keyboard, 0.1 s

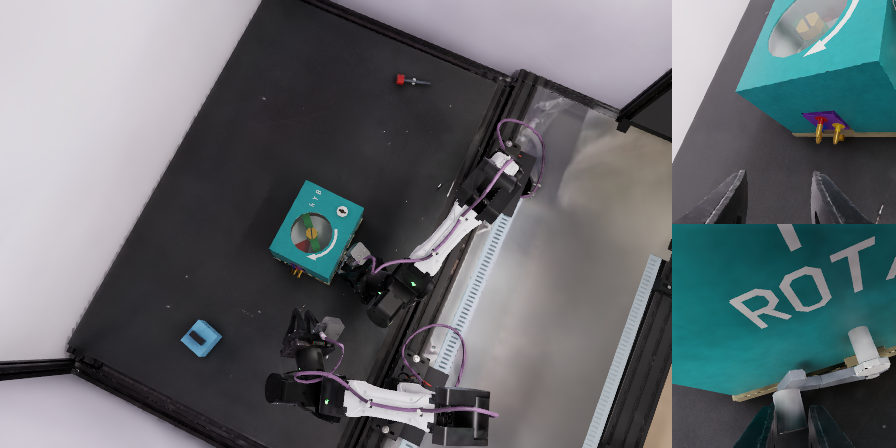R 33 1333 173, -72 64 27, 58 35 73, 13. L -69 1210 67, -18 37 91, 78 62 -10, 27. Camera 1369, 0 98 22, 100 0 0

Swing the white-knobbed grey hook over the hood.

R> x6 L> x1
